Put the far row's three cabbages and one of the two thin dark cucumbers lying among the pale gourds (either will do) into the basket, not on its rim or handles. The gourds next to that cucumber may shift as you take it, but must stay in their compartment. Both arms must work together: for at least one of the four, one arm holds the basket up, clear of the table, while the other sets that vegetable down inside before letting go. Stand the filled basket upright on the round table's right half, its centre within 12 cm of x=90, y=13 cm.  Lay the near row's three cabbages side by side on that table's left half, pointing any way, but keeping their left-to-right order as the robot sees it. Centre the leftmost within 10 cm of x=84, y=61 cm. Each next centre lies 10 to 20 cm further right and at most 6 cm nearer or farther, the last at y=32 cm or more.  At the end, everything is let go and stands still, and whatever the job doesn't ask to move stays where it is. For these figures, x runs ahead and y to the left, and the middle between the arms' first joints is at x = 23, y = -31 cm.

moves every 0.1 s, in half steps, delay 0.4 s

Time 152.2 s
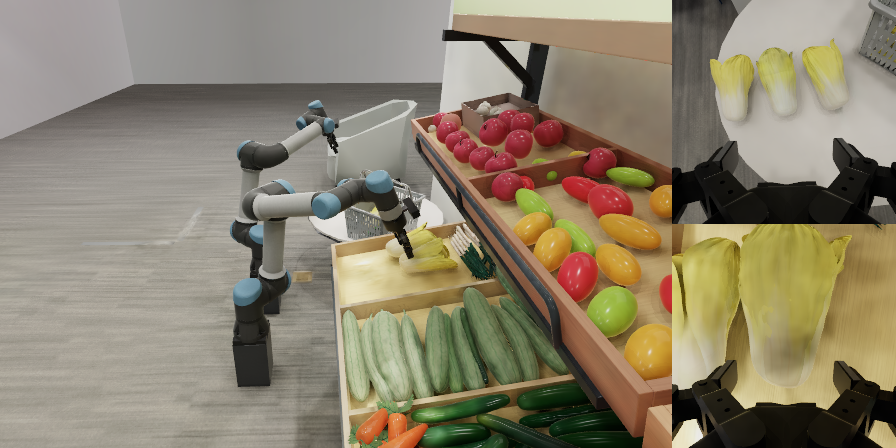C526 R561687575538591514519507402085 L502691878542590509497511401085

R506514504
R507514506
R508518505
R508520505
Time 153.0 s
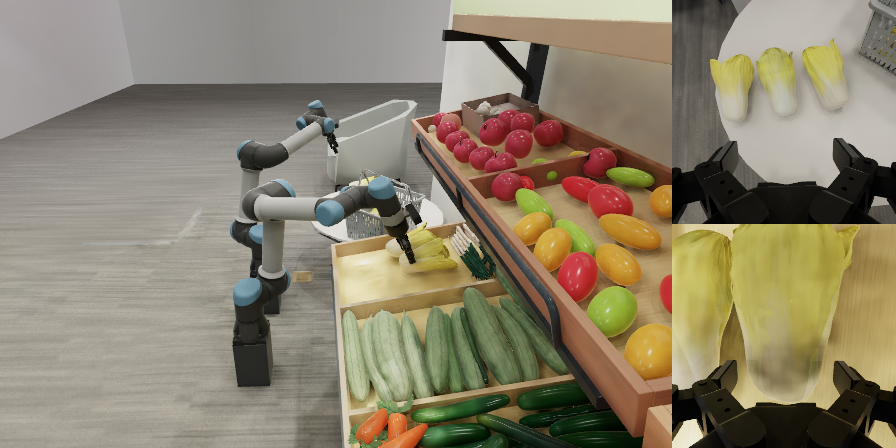C526 R564693576539591513517507402085 L502691878542590509497511401085

R505514502
R506516504
R506514504
R503512503
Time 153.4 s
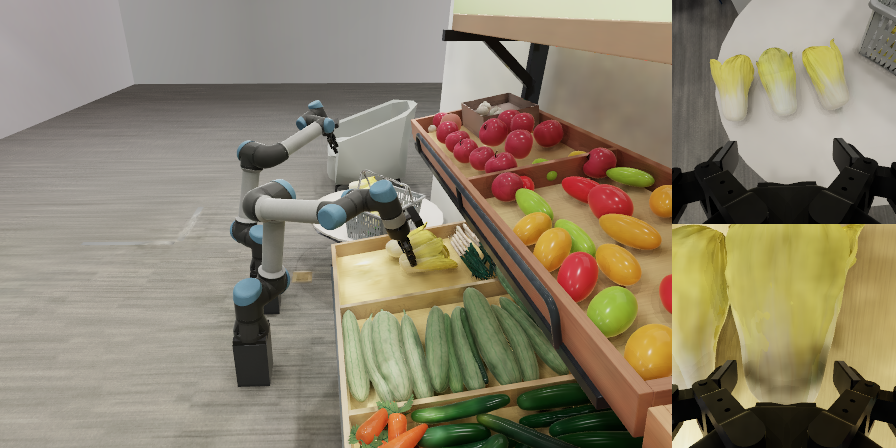C526 R565696576539591513517507402085 L502691878542590509497511401085

R505510502
R505510502
R505510502
R505510502
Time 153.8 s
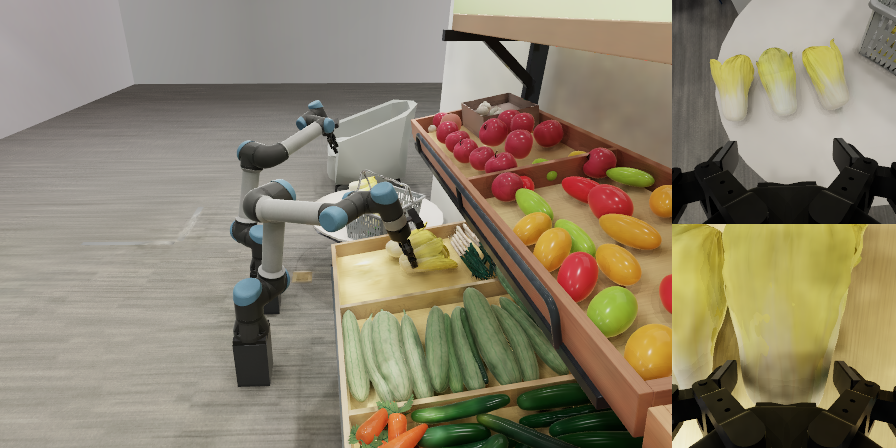C526 R566698577539591513517507402085 L502691878542590509497511401085

R503508501
R503508503
R503506501
R504506500
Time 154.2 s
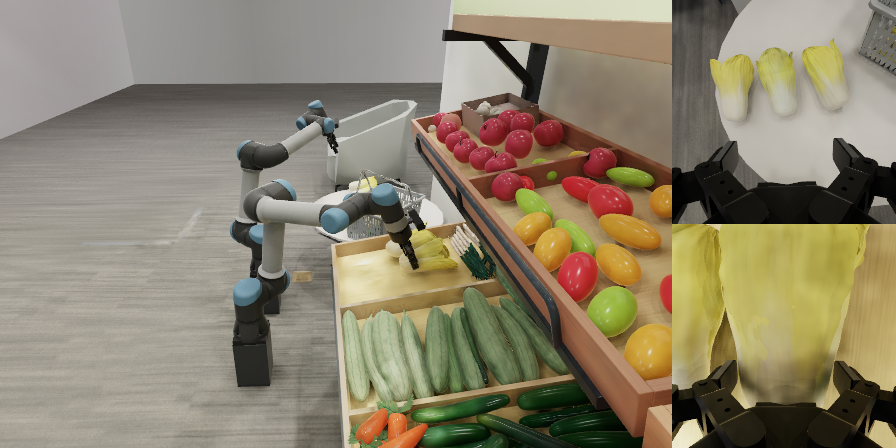C526 R567699577539591513517507402085 L502691878542590509497511401085

R504506500
R505506502
R503504503
R503506501
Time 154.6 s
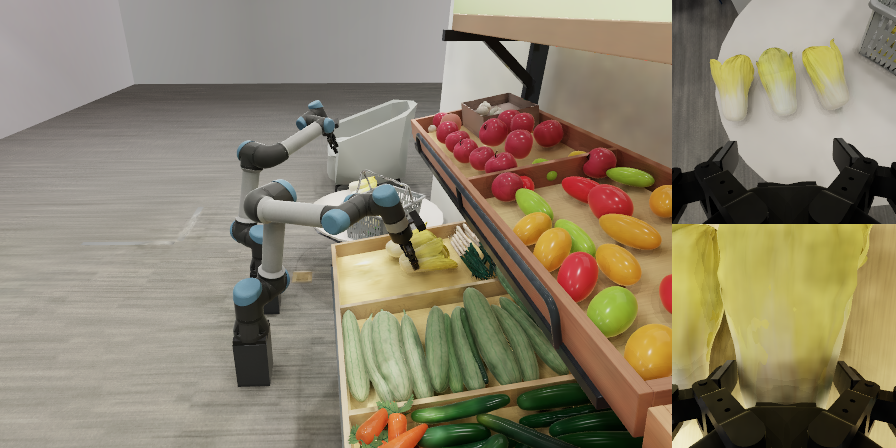C526 R567700577539591513517507402085 L502691878542590509497511401085

R503506501
R503506501
R503506503
R505506502
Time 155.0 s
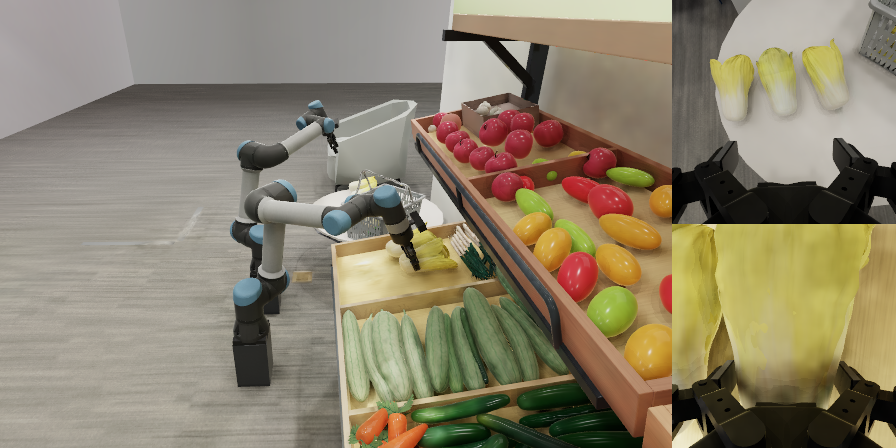C526 R568700577539591513517507402085 L502691878542590509497511401085

R505508502
R503506501
hold
hold
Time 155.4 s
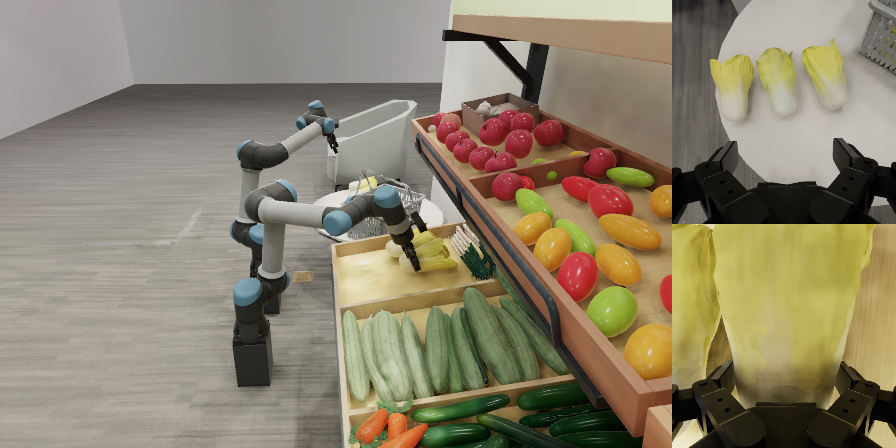C526 R569701577539591513517507402085 L502691878542590509497511401085

hold
R498500501500500500460
R497498499500500500460
R497496499500500500460
R497494499500500500460
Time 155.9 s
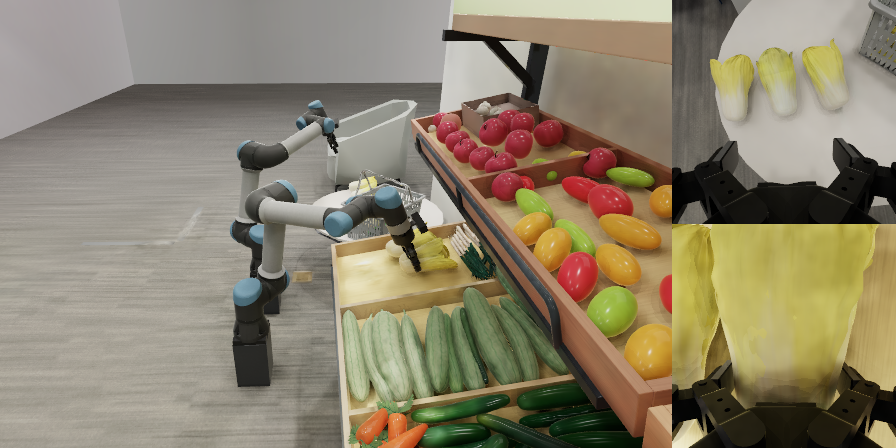C526 R569702578539591513517507402085 L502691878542590509497511401085

R497496499500500500460
R497494499500500500460
R488452496
R476406494
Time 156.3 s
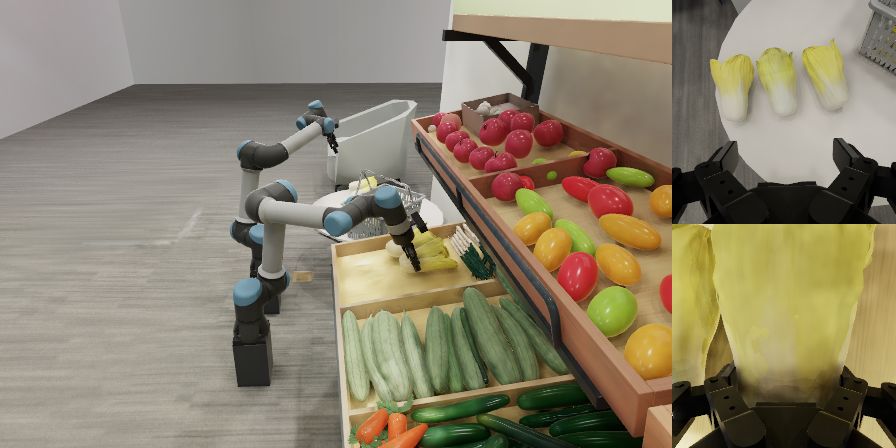C526 R569701577539591513517507402073 L502691878542590509497511401085

R468374495
R465376499
R457390517497498497490
R447400534496494495490
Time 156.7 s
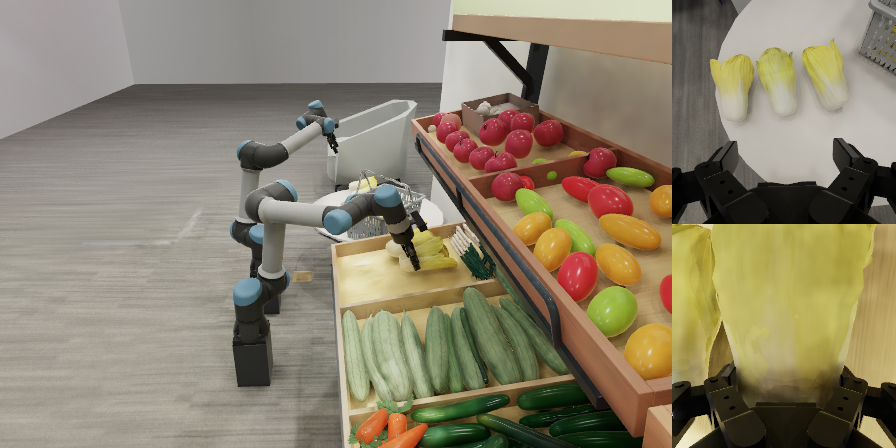C526 R568697577538591513517507402073 L502691878542590509497511401085

R434416558493492494490
R429420571493492494490
R423426579493492494490
R423424579493490494490
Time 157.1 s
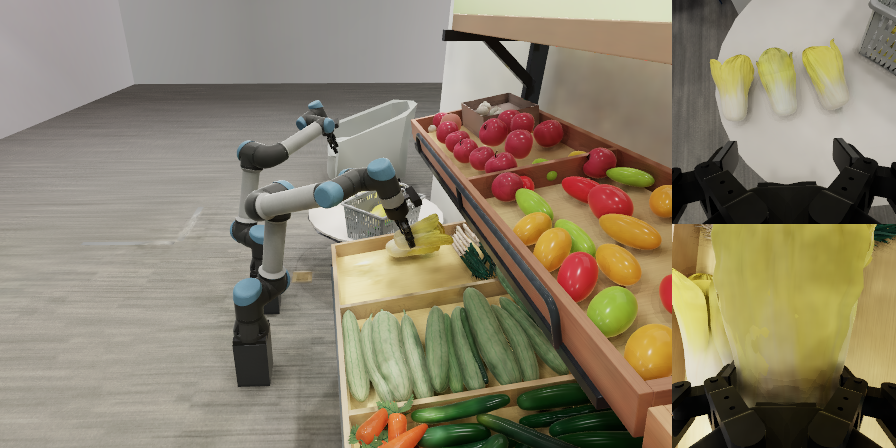C526 R561677579539591513517506402073 L502691878542590509497511401085

R449452552496492495490
R477476524
R497496503
R496494501
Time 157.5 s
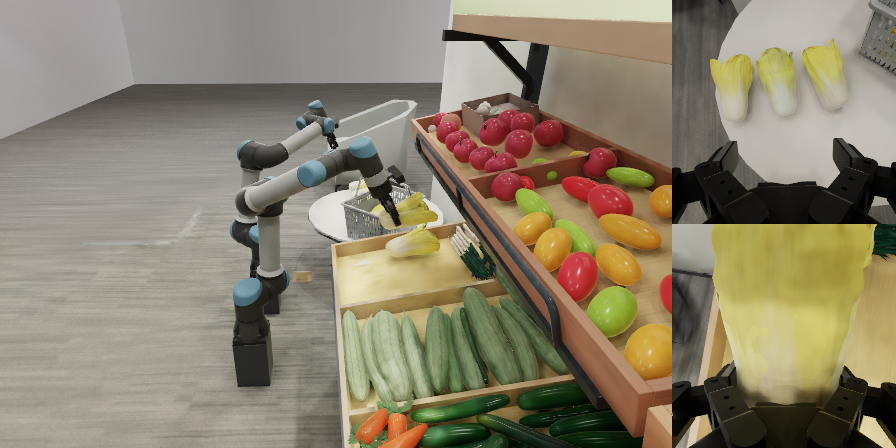C526 R549663591541590511522502403072 L502691878542590509497511401085

R496496501
R496496501
R498496501
hold
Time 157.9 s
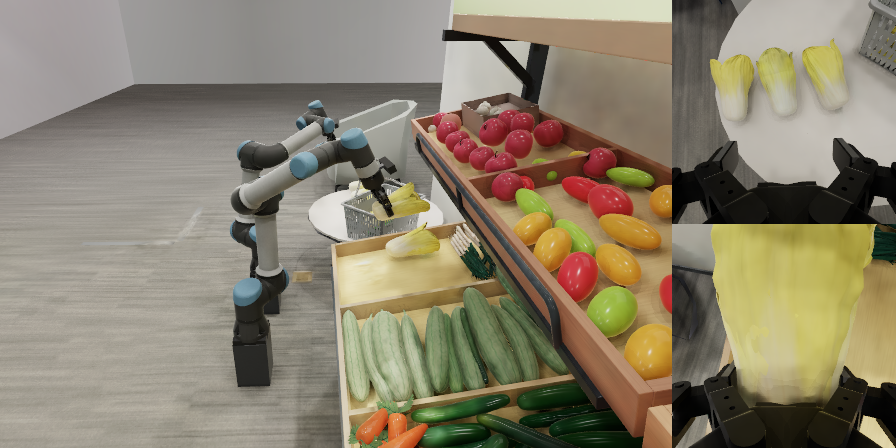C526 R545659595542590511525501403072 L502691878542590509497511401085

hold
hold
hold
R505502507
R516512530500496504490
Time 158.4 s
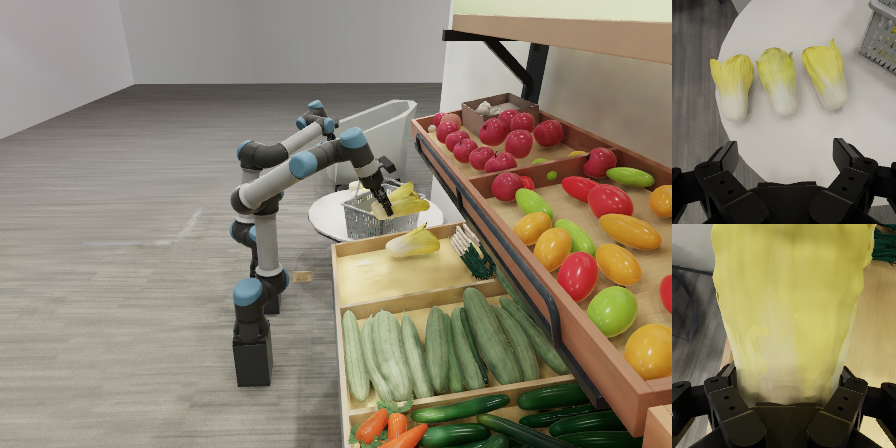C526 R544659595543590511525500403072 L502691878542590509497511401085

R534526566501490508490
R551542609501484513490
R559554647501480514490
R561566684500476517490
R556576716498474518490
R543584747496472519490
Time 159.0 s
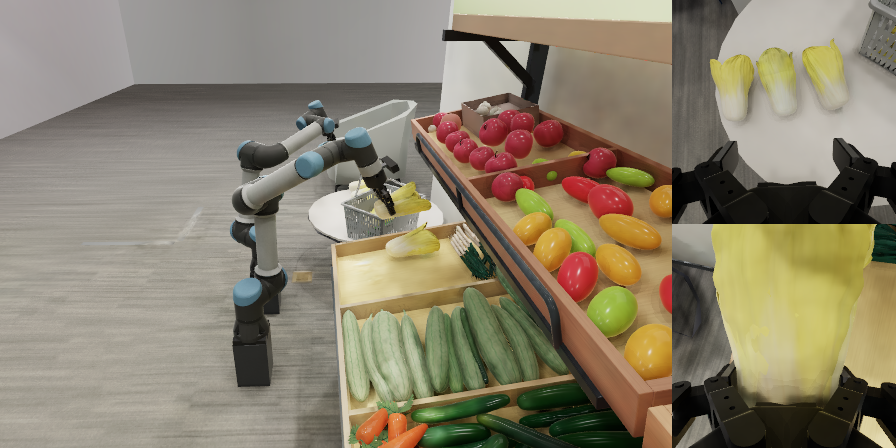C526 R548661603539591513528501404072 L502691878542590509497511401085

R522592771492470518490
R498596786489468517490
R469598791487468516490
R444596786488470513490
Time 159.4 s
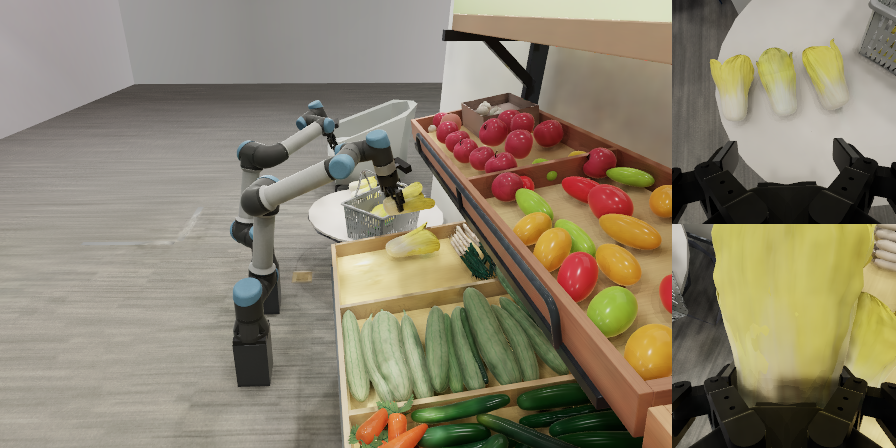C526 R558673636527595518542505409072 L502691878542590509497511401085

R420596774487472511490
R405590747486474508490
R399580715487476505490
R405566674489480504490
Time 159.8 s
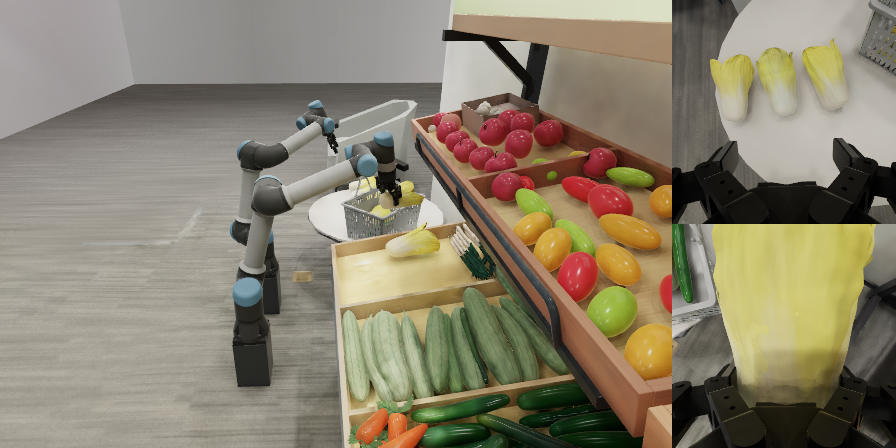C526 R556689686514598516558505419072 L502691878542590509497511401085

R422552631493484503490
R449534580494490500490
R478516537
R495508510
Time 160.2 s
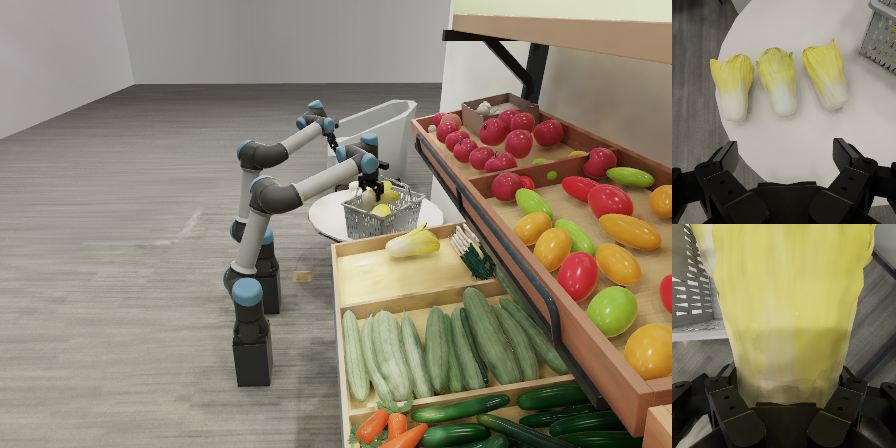C526 R539705729507599509571502429072 L502691878542590509497511401085

R501506504
R501506502
R501504502
R501504502
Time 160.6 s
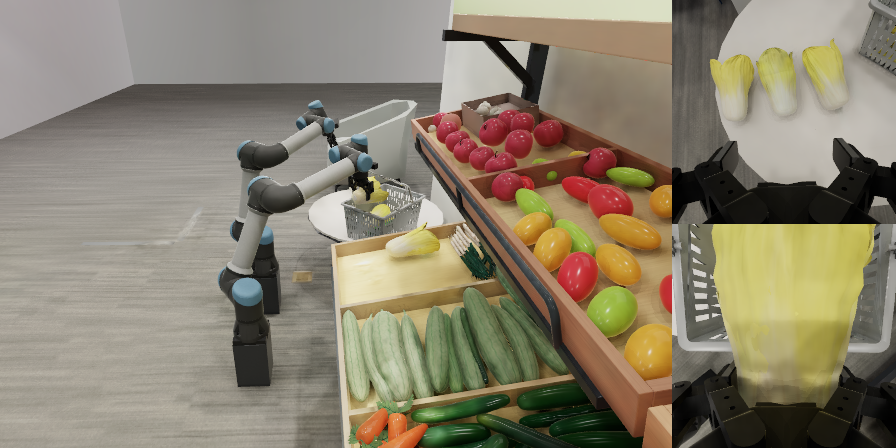C526 R530709743506600507575500434072 L502691878542590509497511401085

hold
hold
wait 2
R505504507
R511506511
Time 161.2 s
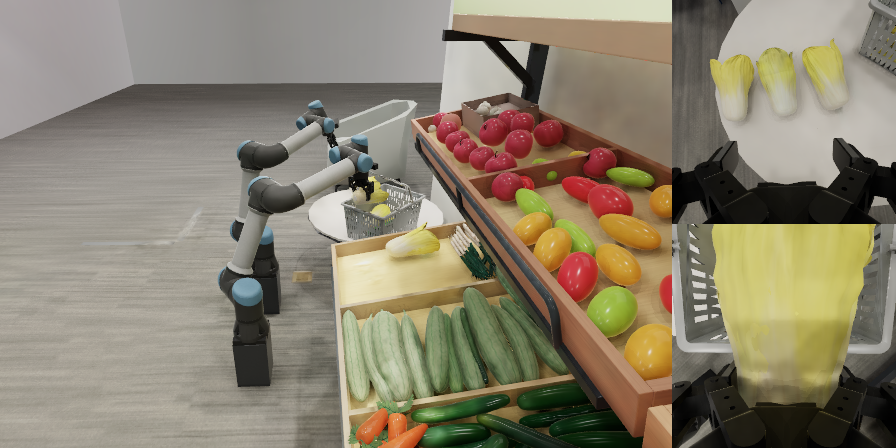C526 R531710743506600506575500434072 L502691878542590509497511401085

R517508515
R516506513
R516506513
R514506514
R514508514
R510506509
R510506509
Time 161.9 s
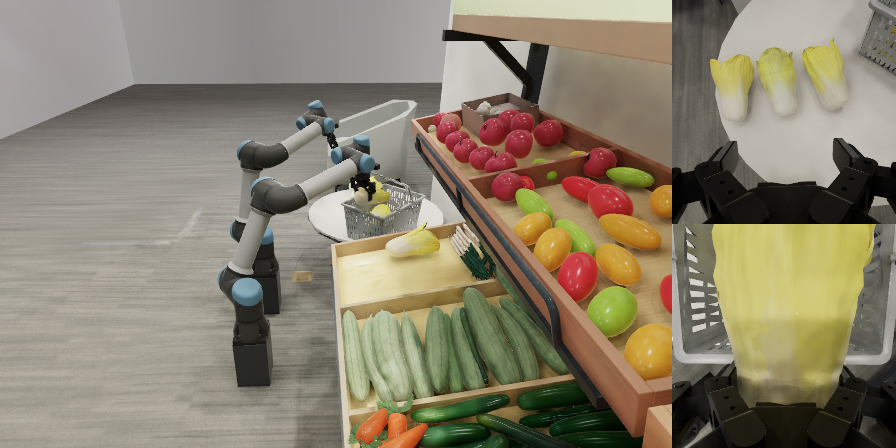C526 R533711745506600506575500434072 L502691878542590509498511401085

R513506510
R516508513
R516508513
R514506514
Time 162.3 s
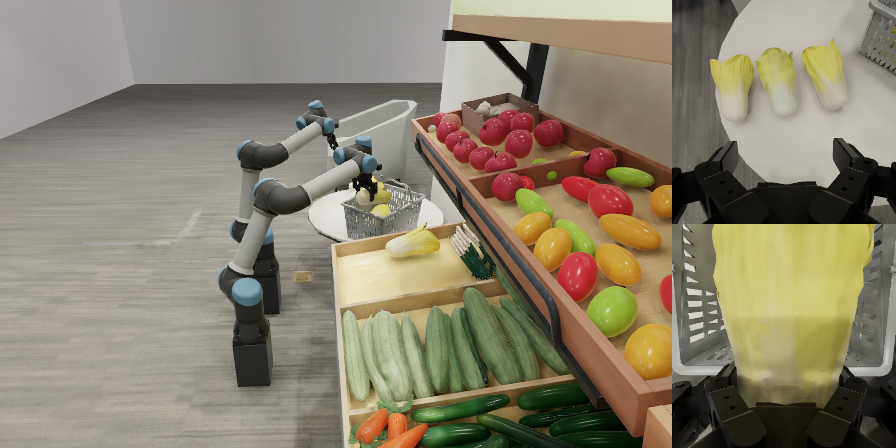C526 R536713747506600506575500434072 L502691878542590509498511401085

R514508514
R514508514
R510506509
R510506509
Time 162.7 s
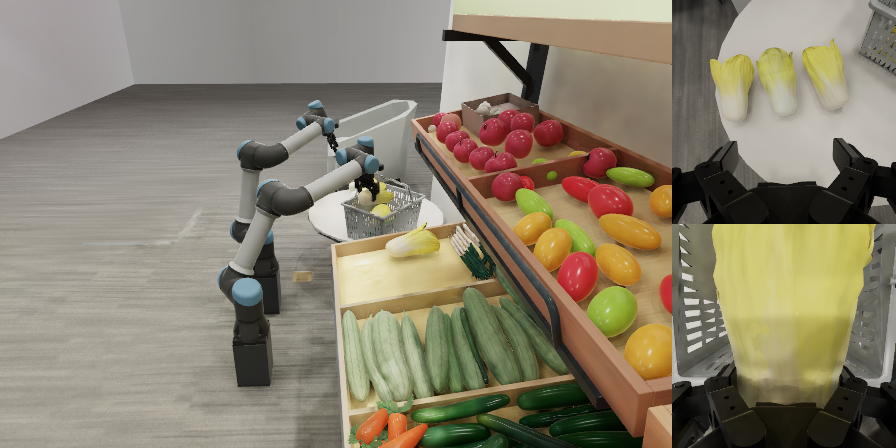C526 R538714750506600506575500434072 L502691878542590509497511401085

R512508508
R515512511
R514512509
R514512509499500498490
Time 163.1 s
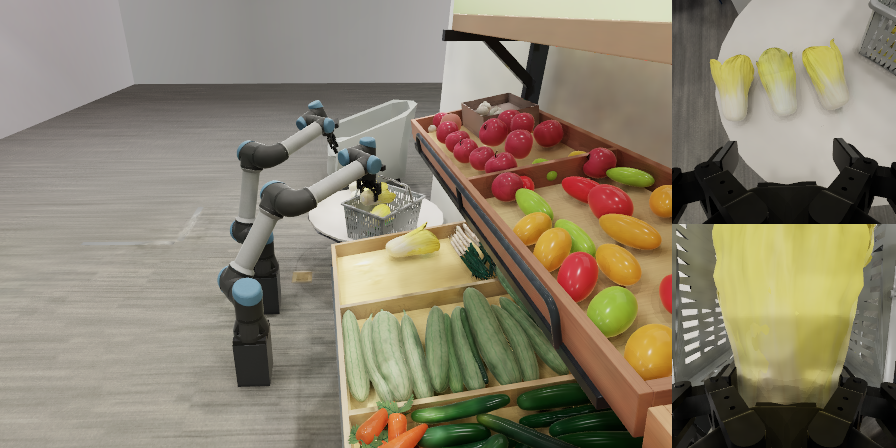C526 R541715752506600506575500434072 L502691878542590509497511401085

R515512511
R513512510
R512514508502500499490
R510516505501500497490
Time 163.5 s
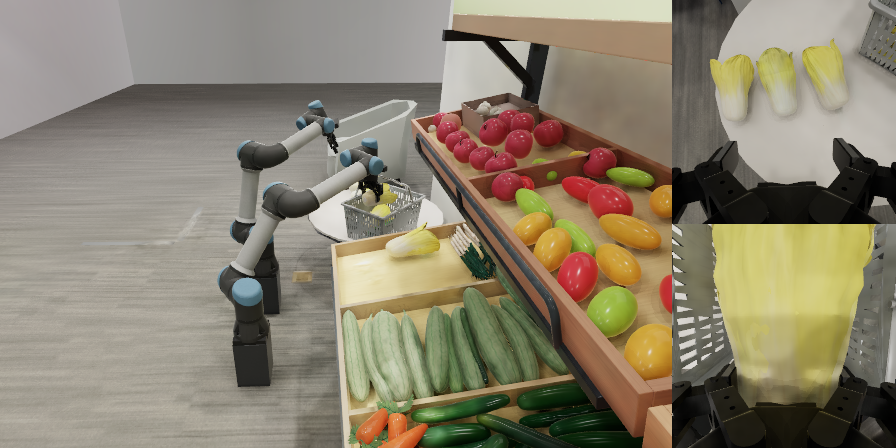C526 R543717754506600506575500434072 L502691878542590509497511401085

R512518504
R512516504500500496490
R512516504
R512518504502500495490
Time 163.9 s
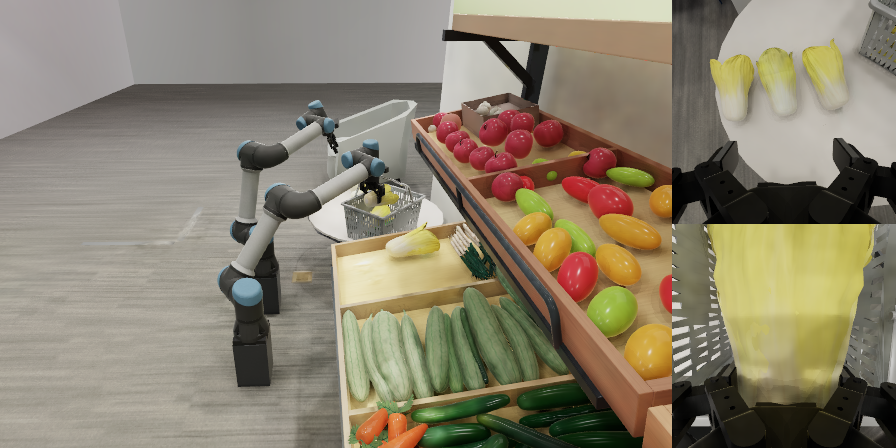C526 R546719756507600507575499434072 L502691878542590509497511401085

R511514502
R511516500502500495490
R510514498
R510518498500500496490
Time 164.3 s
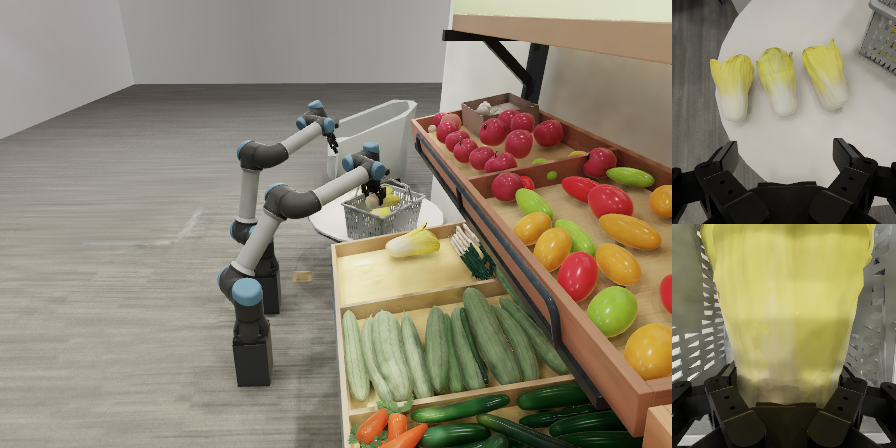C526 R548723757510599507575498433072 L502691878542590509497511401085

R510516498500500494490
R512518498500500494490
R510516498502500495490
R508514499502500495490
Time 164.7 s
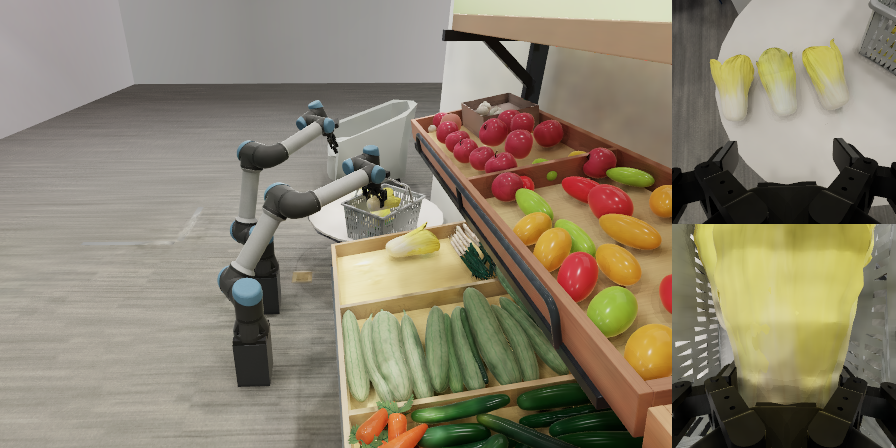C526 R550726757512599508575496433072 L502691878542590509497511401085

R506510498
R507508497
R508510499499500496490
R510518498
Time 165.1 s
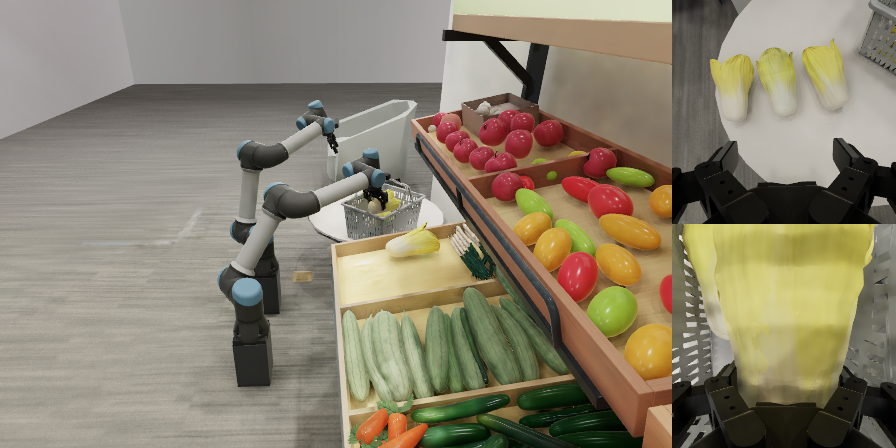C526 R552730758515598508574494433072 L502691878542590509497511401085

R510520498499500496490
R508522499501498497490
R508522499500498496490
R510522498
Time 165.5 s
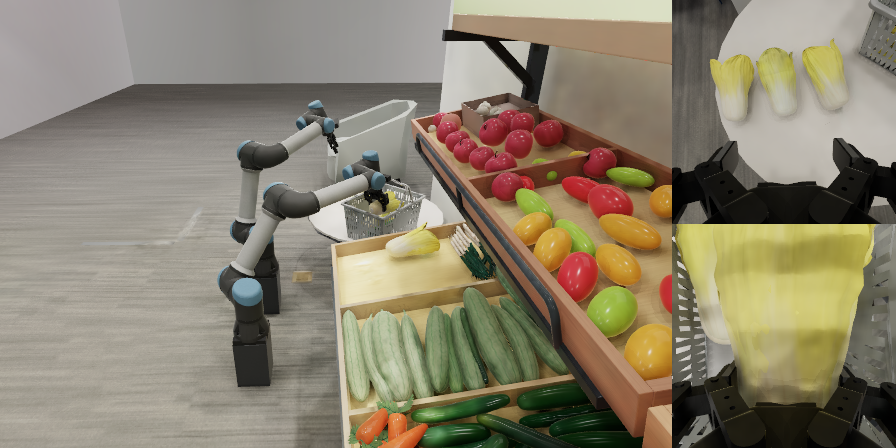C526 R553732758518598508574492433072 L502691878542590509497511401085

R507512497
R506512500497500499490
R507516497
R510520498497500497490
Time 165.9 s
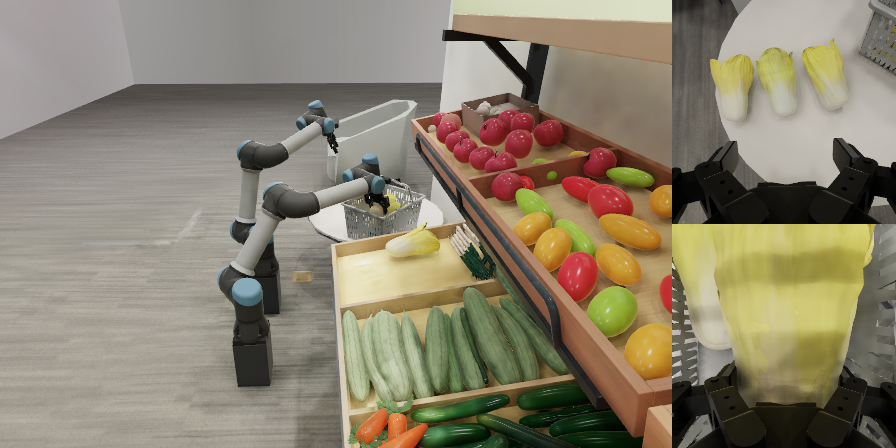C526 R555736758520598509574491434072 L502691878542590509497511401085

R508522499
R508522499497500497490
R508524499
R508520499497500497490
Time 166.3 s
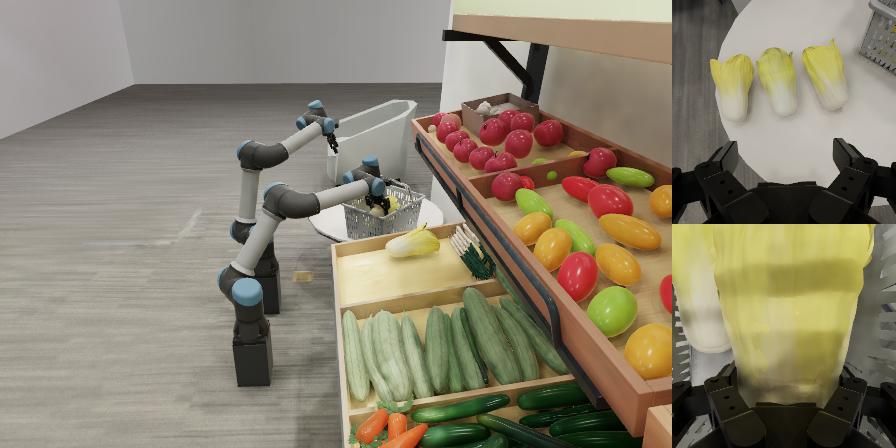C526 R556739758521598507574489434072 L502691878542590509497511401085

R506522500
R506524500497500497490
R506526500
R506520498
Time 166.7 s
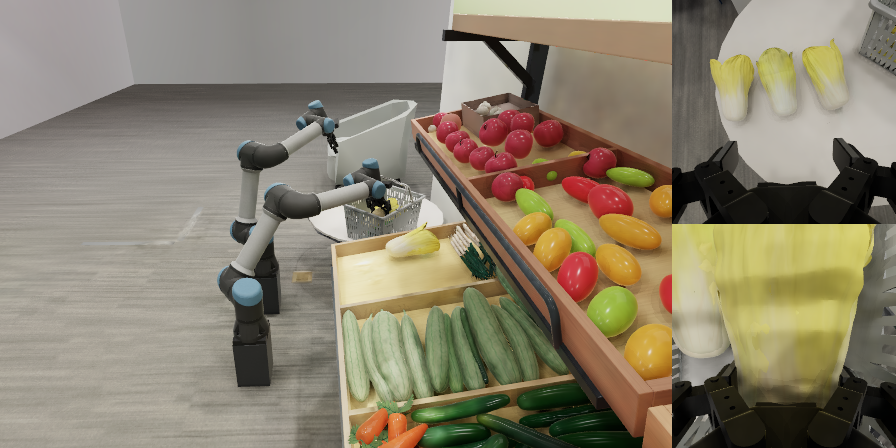C526 R557742758523597506574487434072 L502691878542590509497511401085

R503516497498500501490
R501516497
R499516498
R499516498
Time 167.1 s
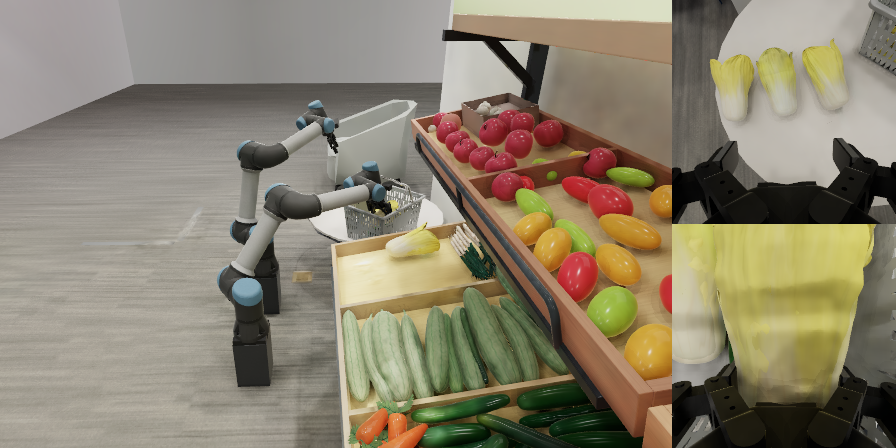C526 R559745758524597505574485434072 L502691878542590509497511401085

R499516498
R499514498
R499514498498500501490
R499514498
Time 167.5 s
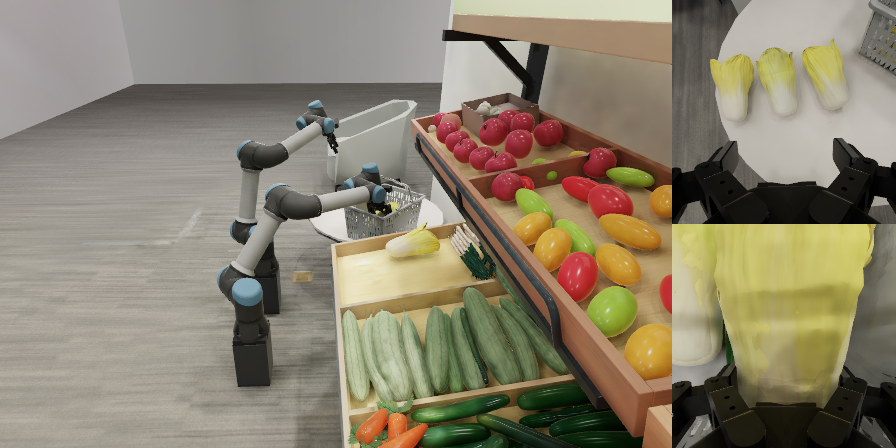C526 R559748758524597504574485434072 L502691878542590509497511401085

R499516498
R500514500
R500516500
R499516498499500503490
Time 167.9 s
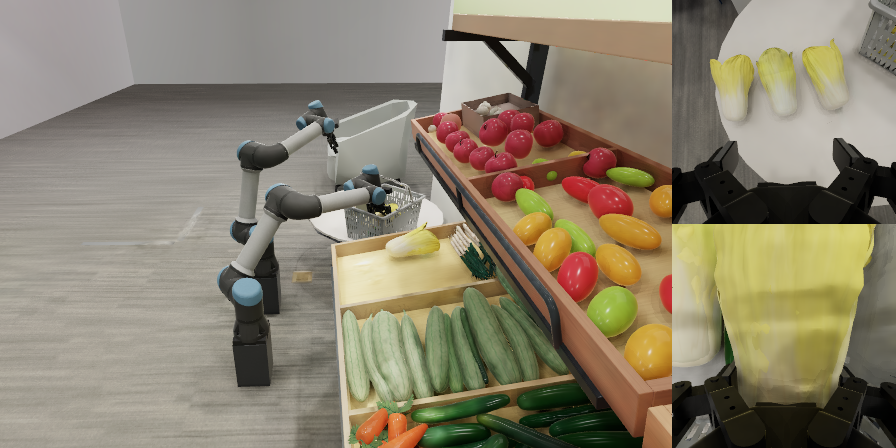C526 R559750758524597504574484434072 L502691878542590509497511401085

R497516499
R499514498
R499514498
R499516498
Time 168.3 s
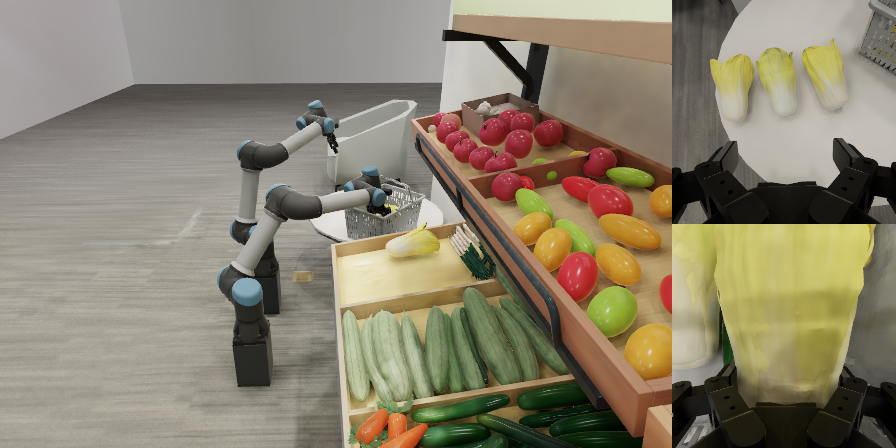C526 R559752758524597503574484434072 L502691878542590509497511401085

R499518498
R499518498
R499518498
R499518498499500503490
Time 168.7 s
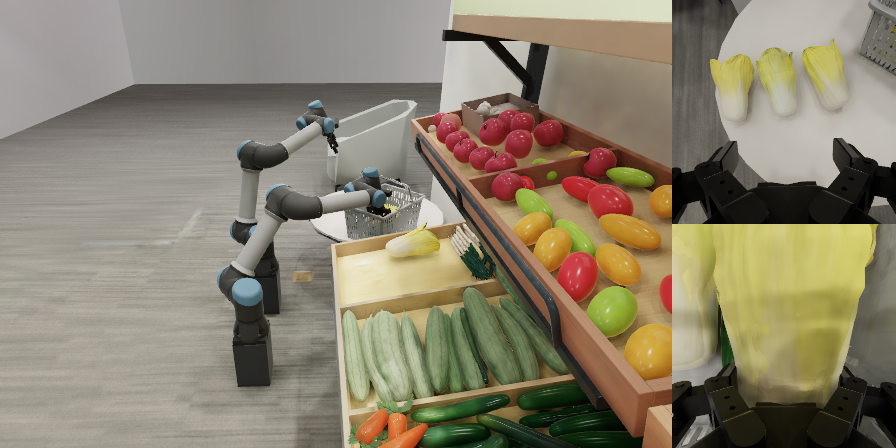C526 R559754758523597503574484434072 L502691878542590509497511401085

R499518498
R497520499
R499518498
R499520498
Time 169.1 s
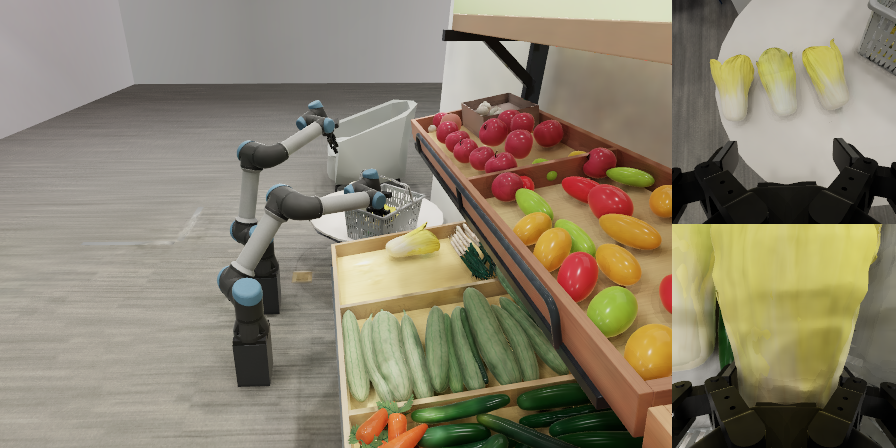C526 R559756758523597503574484434072 L502691878542590509497511401085

R499518496496500501490
R497520497
R497516497
R497514499
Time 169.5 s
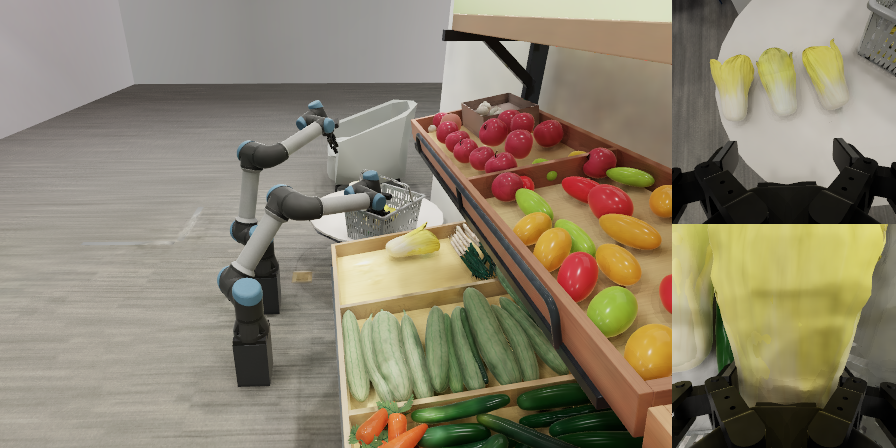C526 R559758758523597503574485434072 L502691878542590509497511401085

R497514499
R497516499
R497518499
R497518499
